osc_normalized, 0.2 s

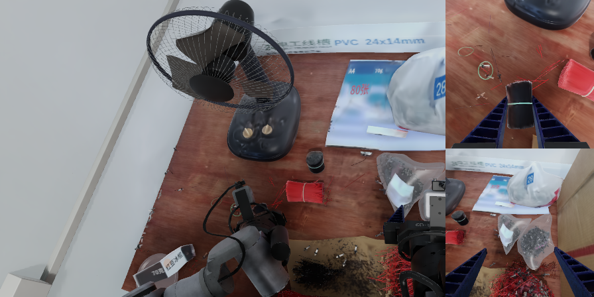R 435 -214 225, 79 14 -59, 18 -98 1, 103. L 397 163 55, 53 36 -77, 56 -83 -1, 38. Camera 174 -180 984, 35 46 -82, 31 -88 -36

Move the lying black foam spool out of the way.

[0.000, 0.000, 0.000, 0.000, 0.000, 0.000, -1.00, 0.002, -0.004, 0.014, -0.010, 0.000, -0.007, 1.00]
